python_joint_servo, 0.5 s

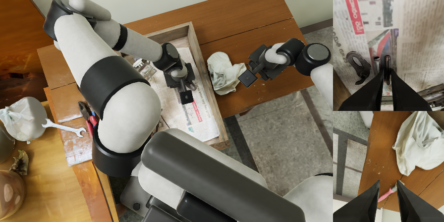R joints -49 36 -60 -99 -37 -19 -80, 428 -47 130, 0 0 -100, 35 94 0, 33. L joints -59 55 -98 -105 -28 9 -46, 300 187 21, -1 1 -100, -71 71 2, 14. Camera -19 54 912, 22 13 -97, 49 -87 0
right.servo_j([-0.859, 0.622, -1.051, -1.728, -0.637, -0.329, -1.395])
right.gripper.move(0.033)
left.servo_j([-1.030, 0.958, -1.710, -1.833, -0.496, 0.161, -0.810])
left.gripper.move(0.014)

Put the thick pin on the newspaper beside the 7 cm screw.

right.gripper.move(0.034)
left.servo_j([-1.028, 0.951, -1.709, -1.832, -0.502, 0.165, -0.801])
left.gripper.move(0.013)
